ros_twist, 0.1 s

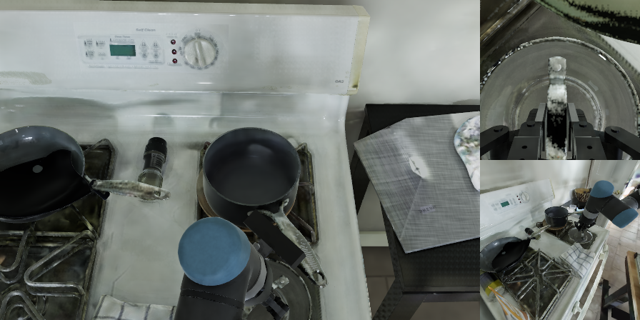R 534 -28 58, 24 -25 -94, -72 -69 -1, 15. Camera 170 24 875, 61 -2 -79, 0 -100 2

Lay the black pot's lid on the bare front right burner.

twist: {linear: {x: 0.001, y: 0.003, z: 0.005}, angular: {x: 0.00, y: 0.00, z: 0.00}}
gripper: {position: 0.000}
